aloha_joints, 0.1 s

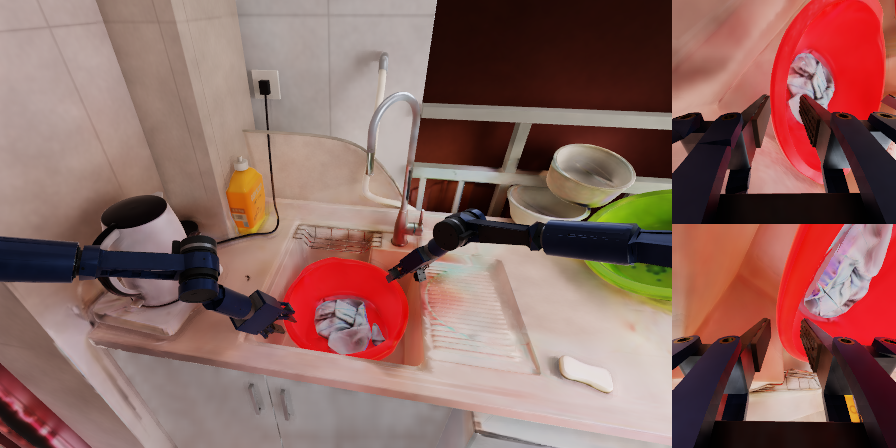R joints -15 71 -47 -78 -34 5, 700 -170 187, 37 37 -85, -53 84 13, 31. L joints 17 56 -85 121 -37 66, 530 132 189, 44 -31 -84, 44 -75 50, 30. Torso joints 149. Base. Camera 15 -1 868, 81 1 -58, 0 -100 -1
[0.294, 0.982, -1.477, 2.107, -0.650, 1.144, 0.40, -0.261, 1.244, -0.822, -1.368, -0.595, 0.090, 0.41, 0.149, 0.000, 0.000, 0.000]

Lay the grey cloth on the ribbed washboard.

[0.270, 0.963, -1.499, 2.082, -0.664, 1.149, 0.43, -0.244, 1.217, -0.858, -1.378, -0.608, 0.112, 0.43, 0.149, 0.000, 0.000, 0.000]
